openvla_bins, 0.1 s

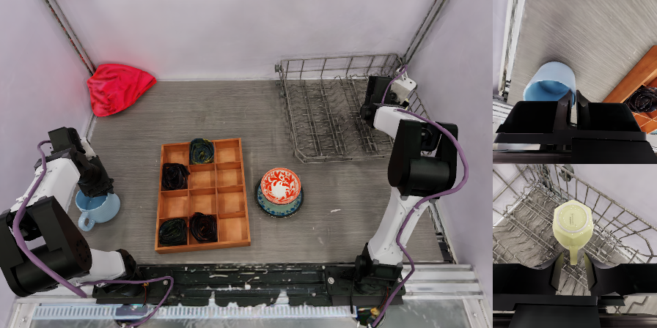R 451 -156 966, 65 -20 73, 65 64 -41, 44. L -406 75 863, -12 18 98, 85 -49 20, 5. Camera 855, -2 -50 -87

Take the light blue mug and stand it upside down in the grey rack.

126 123 117 128 128 128 132 128 125 124 129 128 128 0
